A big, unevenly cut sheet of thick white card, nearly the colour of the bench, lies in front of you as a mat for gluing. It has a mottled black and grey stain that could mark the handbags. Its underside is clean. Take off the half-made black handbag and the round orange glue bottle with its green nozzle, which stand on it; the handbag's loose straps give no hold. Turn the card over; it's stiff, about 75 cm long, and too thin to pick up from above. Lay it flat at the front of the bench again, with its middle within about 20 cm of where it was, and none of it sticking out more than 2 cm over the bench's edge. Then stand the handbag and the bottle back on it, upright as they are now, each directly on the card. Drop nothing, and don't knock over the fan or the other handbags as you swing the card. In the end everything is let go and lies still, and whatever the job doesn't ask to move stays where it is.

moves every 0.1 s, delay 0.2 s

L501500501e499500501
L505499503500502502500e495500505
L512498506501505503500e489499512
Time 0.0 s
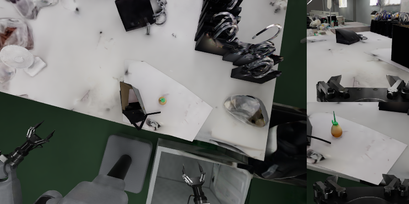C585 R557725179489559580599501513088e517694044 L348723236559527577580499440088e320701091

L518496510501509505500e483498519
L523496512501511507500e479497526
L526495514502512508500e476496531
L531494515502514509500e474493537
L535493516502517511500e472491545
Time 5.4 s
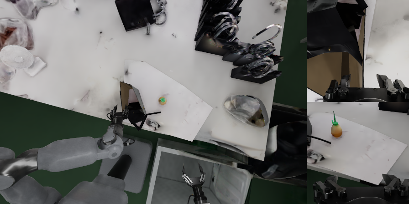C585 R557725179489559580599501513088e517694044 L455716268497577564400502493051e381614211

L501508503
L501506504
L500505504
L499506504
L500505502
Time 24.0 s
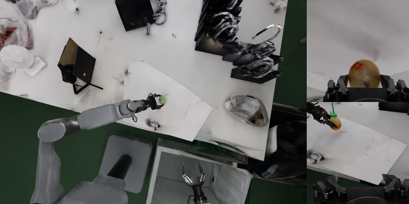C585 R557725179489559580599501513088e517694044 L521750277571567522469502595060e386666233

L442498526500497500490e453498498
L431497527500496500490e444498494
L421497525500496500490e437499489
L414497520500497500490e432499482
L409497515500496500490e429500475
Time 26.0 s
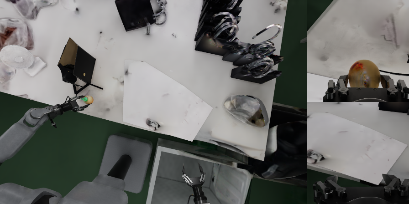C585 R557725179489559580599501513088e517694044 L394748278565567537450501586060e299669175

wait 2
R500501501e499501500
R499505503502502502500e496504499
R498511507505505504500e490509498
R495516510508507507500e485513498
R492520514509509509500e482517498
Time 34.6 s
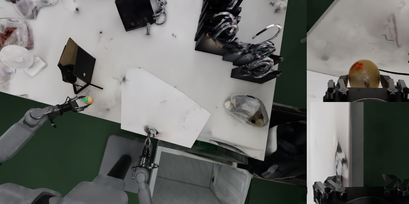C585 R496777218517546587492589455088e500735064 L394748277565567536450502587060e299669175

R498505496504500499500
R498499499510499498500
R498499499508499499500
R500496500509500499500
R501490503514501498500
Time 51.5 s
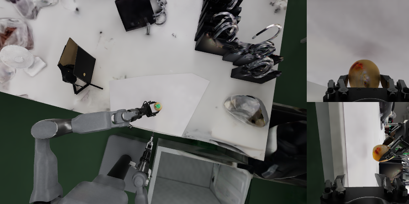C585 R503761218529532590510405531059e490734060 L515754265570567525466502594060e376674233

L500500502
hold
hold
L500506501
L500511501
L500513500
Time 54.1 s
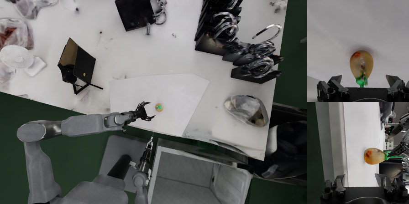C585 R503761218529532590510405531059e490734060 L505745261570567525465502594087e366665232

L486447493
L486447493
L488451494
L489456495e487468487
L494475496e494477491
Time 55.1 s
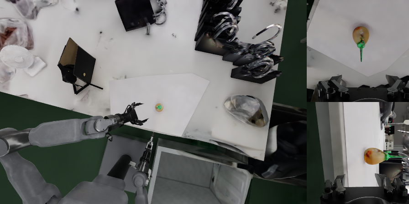C585 R503761218529532590510405531059e490734060 L495711257570567525465501594087e353646224

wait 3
L497502503e500498499
L490506511499498503500e499493497
L479509525499496505500e497487494
L467510538499494506500e494481491
L452512549499491507500e491476487
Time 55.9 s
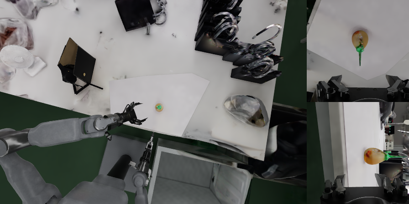C585 R503761218529532590510405531059e490734060 L492714259568569524465502594087e352644223

L439510558499488508500e490472483
L426505564499486508500e489469480
L415496568499484507500e487468476
L404488569500483506500e486469473
L396479567500482504500e485470471
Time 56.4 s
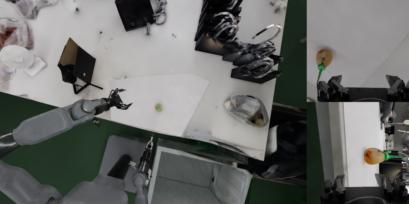C585 R503761218529532590510405531059e490734060 L465719283555578531449501586087e348632216

L390471561500480503500e485472469
L387464554501480501500e485474468
L390459543502481499500e485477468
L393458534503482499500e486481469
L403459525503484498500e487485472
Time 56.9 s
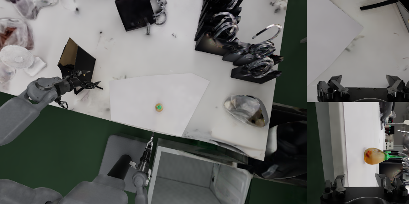C585 R503761218529532590510405531059e490734060 L413708311540580544426500567087e341618202

L414463517502486497500e489488475
L428468510502488498500e491491479
L446475506502491498500e493493484
L469484503502495499500e496496490
L486493502e498498496
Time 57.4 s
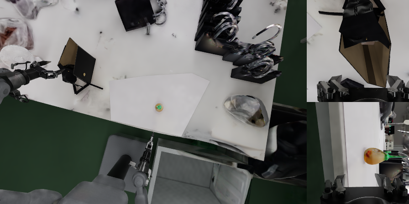C585 R503761218529532590510405531059e490734060 L372691320531578555412502547087e335612190

L497496501
L499498501
L499498501
hold
hold
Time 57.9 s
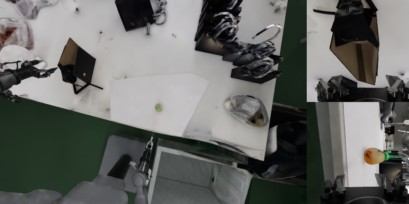C585 R503761218529532590510405531059e490734060 L366688320530577557410502545087e334611188

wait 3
L497508506500500500463
L494516511500499500463
L492527515499499499473
L492530518500499499491e512508522
L492526515e513505519
L491527514499499501500
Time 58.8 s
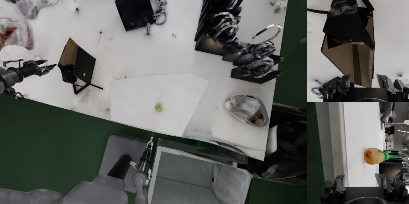C585 R503761218529532590510405531059e490734060 L364694325530576558410502544051e335614193

L491529518
L494528516499499500500
L500526516
L504523517
L506522516
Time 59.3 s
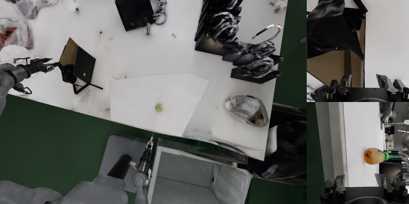C585 R503761218529532590510405531059e490734060 L360708333528577558409502542050e339620202

L504516512
L505512510
L505511508
L506510507
L505507506
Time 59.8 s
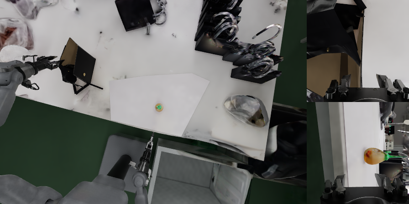C585 R503761218529532590510405531059e490734060 L361716339528577558409502542050e343626209

L504505505
L504505504
L504505504
L504505504
L504505504
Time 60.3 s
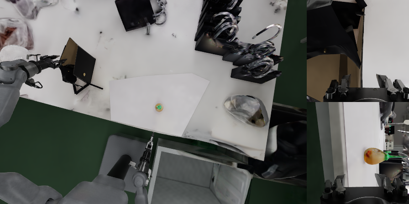C585 R503761218529532590510405531059e490734060 L362720342528577558409501542050e344629212

L503503502
L503501501
L502500500
L503500500
L502500500
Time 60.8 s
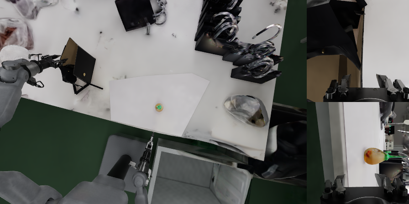C585 R503761218529532590510405531059e490734060 L363721343528577558409501542050e345630214

L502500500
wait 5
L500500500500499500460
L500500500500499500460
L501501499500500500461
L501500499500500500480
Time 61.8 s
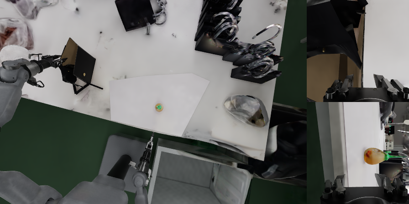C585 R503761218529532590510405531059e490734060 L363721343528577558409502542030e345630214

L499500500500500501494
L498499500500500501495
L498499501500500500495
L498500501500500500495
L499489501
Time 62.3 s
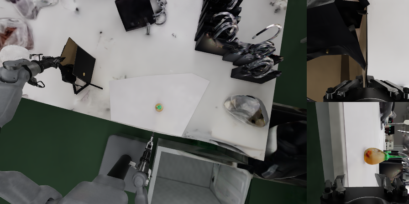C585 R503761218529532590510405531059e490734060 L364721343528577557409502542005e345630214

L499478500
L500469502
L504465504
L504478503
L503489503
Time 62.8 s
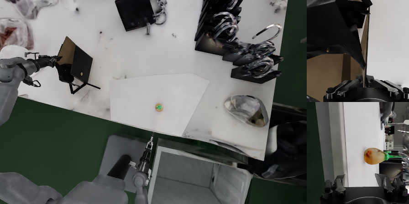C585 R503761218529532590510405531059e490734060 L363715342527578557409502542005e345627212

L502497501
L502497501
L502497501
L503497501
L502497501
L502497501
L502497501
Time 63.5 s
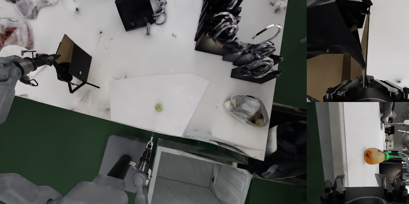C585 R503761218529532590510405531059e490734060 L363711343528577557409502542005e346626211

L502498501
L501498501
hold
hold
hold
hold
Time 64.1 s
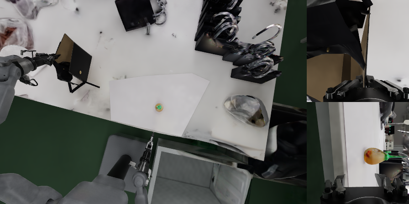C585 R503761218529532590510405531059e490734060 L363711343528577557409502542005e346626211

L509500496
L517500492500502500495
L528501487500504500495
L531502485500504500495
L533502483500504500495
L534501483500504500495
L533501483499504500495
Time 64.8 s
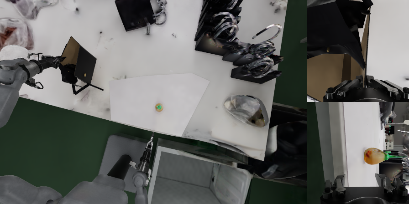C585 R503761218529532590510405531059e490734060 L373711338530577557411501545005e347622209

L534501484499505499495
L533501484500505500495
L532501484500504500495
L533501483500504500495
L533501483500504500495
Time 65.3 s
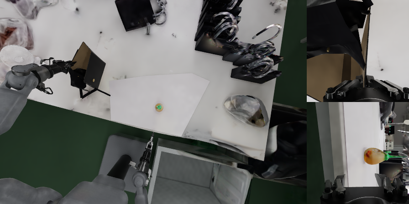C585 R503761218529532590510405531059e490734060 L389710331534577554414501552005e349617206

L533502483499504500495
L533502483499505500495
L532501484500505500495
L532501484500504500495
L532501484500504500495
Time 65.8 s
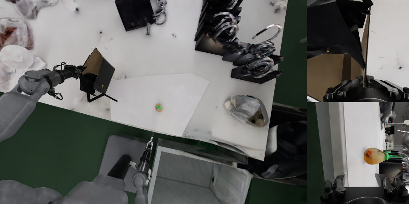C585 R503761218529532590510405531059e490734060 L406710323538577552418502558005e352614205

L533501483500504500495
L532501484500504500495
L533501483500505500495
L532501484500504500495
L531502484499504500495
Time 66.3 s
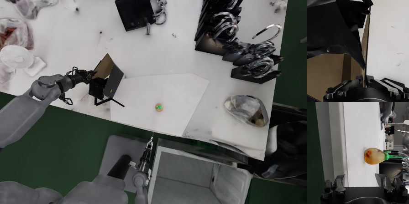C585 R503761218529532590510405531059e490734060 L422710316542576549422501563005e357611204

L532502483499504500495
L532502484500504500495
L532502483500505500495
L532502484500505500495
L531502484500504500495
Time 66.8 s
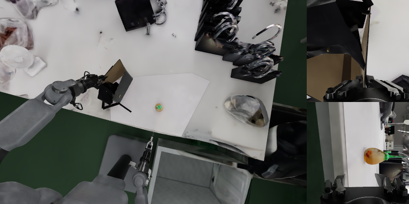C585 R503761218529532590510405531059e490734060 L438710308545576546427502568005e362609204

L531503483500504501495
L532503483499504501495
L532503484499504500495
L531503484500504500495
L530503485500504500495
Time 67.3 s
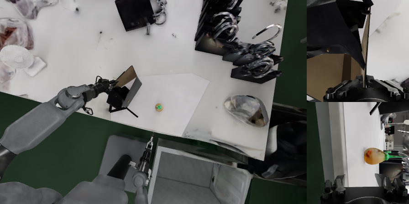C585 R503761218529532590510405531059e490734060 L454710301548577543432501573005e369608204

L531504483499504500495e505506507
L527504486499504500495e502508509
L518503490
L510509495
L506515497
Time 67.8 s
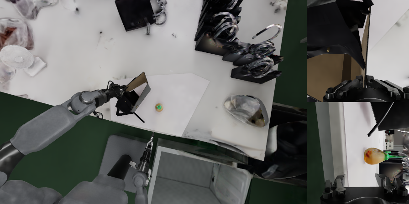C585 R503761218529532590510405531059e490734060 L468711294551577539437502578005e373609207

L505518496500501501495e496513512
L505515496e493513512
L504510496
L502509497
L499508499
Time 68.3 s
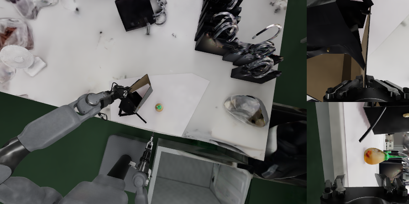C585 R503761218529532590510405531059e490734060 L472716292551577539438501578005e373613210

L499509499e493509507
L498510499e492510507
L499510498
L499508498
L499504500
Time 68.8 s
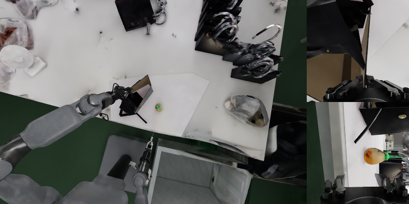C585 R503761218529532590510405531059e490734060 L472719292551577539438501578005e372615212

L499504499
L499504499
L499503499
L499503499
L499503499
L499503499
L499502499
L499502499
L499502499
L499502499
L499502499
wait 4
L500502499499500500540
L500502499499500500540
L495485496500500500540
L490465494501500499540
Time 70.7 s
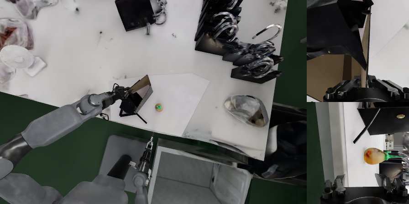C585 R503761218529532590510405531059e490734060 L472720292551577539438502578022e371616212

L488454494501500499540e477483479
L488455493501500499531
L490455492501500499516
L489455492501500499505
L494471497
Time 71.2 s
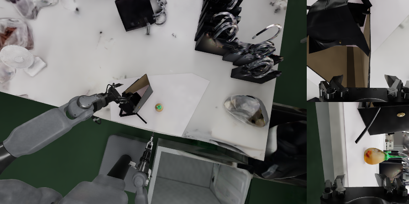C585 R503761218529532590510405531059e490734060 L467706287551577538438502579084e364610206

L499487501e501493492
L501498501e505496497
L500497502
L500496502
L500496503
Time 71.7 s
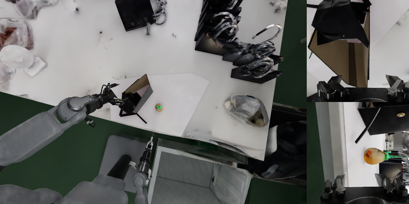C585 R503761218529532590510405531059e490734060 L465698285552577538439502579087e361606200

L500497502
L500498502
L500499501
hold
hold
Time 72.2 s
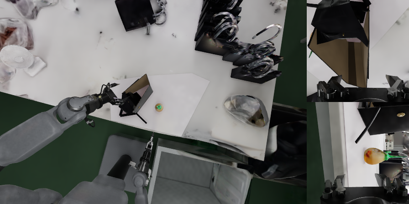C585 R503761218529532590510405531059e490734060 L465697286552577538438502579087e361606200

hold
hold
hold
hold
hold
